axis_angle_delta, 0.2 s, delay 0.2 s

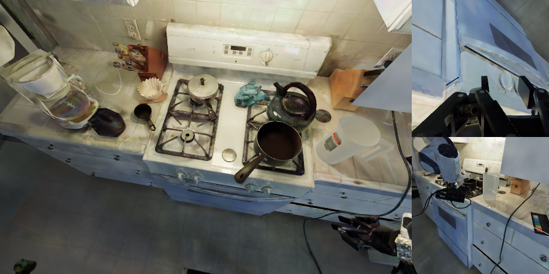R 452 -245 72, 31 45 -84, -68 72 14, 41. Camera 331 209 804, 46 8 -89, 17 -99 0

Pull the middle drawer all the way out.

position: 0.6 -4.5 -5.6; rotation: 0.33 -0.01 -0.94 11.0; gripper: 4.7
